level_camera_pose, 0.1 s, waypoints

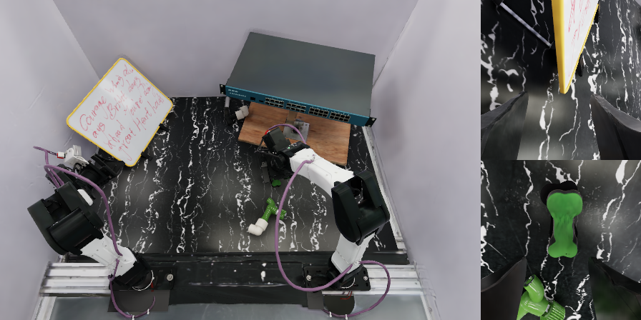R 132 895 454, -8 93 35, 97 0 22, 64. L -451 879 488, 20 33 92, 78 -62 5, 63. Camera 953, 0 86 50, 100 -1 0
R533724364492593535597500522064 L387720372520533592578438505063

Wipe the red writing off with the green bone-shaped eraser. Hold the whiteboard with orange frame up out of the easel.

R533723364493593536598499522063 L387718372521532593579439503063
